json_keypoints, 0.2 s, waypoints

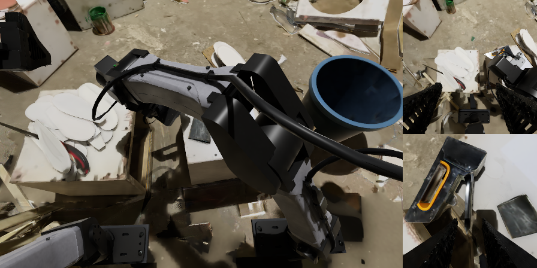R 338 71 35, 36 -25 -90, -63 -78 -4, 44. L 274 274 307, 47 -1 -88, 1 -100 1, 94. Camera 43 7 545, 39 -3 -92, -4 -100 2
{"right": {"points": [294.7, 101.3, 142.6, 358.4, 96.1, 36.1, 318.4, 46.3, 33.9]}, "left": {"points": [217.5, 274.8, 412.7, 275.0, 216.8, 307.9, 273.9, 330.8, 306.2]}}

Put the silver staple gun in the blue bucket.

{"right": {"points": [301.0, 97.1, 130.7, 364.4, 93.2, 24.0, 324.7, 43.3, 21.4]}, "left": {"points": [217.4, 274.8, 412.8, 274.9, 216.7, 308.1, 273.9, 330.7, 306.4]}}
